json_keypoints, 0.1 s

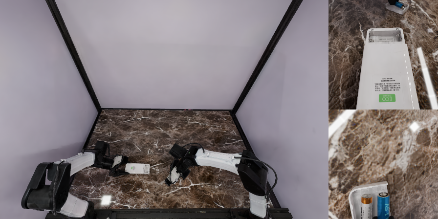R 198 -24 27, -12 31 -94, 69 71 15, 9. L 224 244 66, 0 -85 -52, -100 0 -1, 54. Camera -88 60 874, 69 -2 -72, -1 -100 3
{"right": {"points": [212.0, -61.7, 140.6, 188.1, -34.4, 25.3, 208.2, -14.0, 29.6]}, "left": {"points": [224.1, 346.7, 128.0, 187.2, 244.1, 65.5, 261.6, 244.1, 66.0]}}

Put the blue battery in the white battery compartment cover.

{"right": {"points": [210.1, -63.3, 137.2, 189.5, -33.7, 22.2, 203.5, -19.7, 25.1]}, "left": {"points": [224.2, 346.8, 127.9, 192.6, 244.1, 65.7, 256.4, 244.0, 66.1]}}
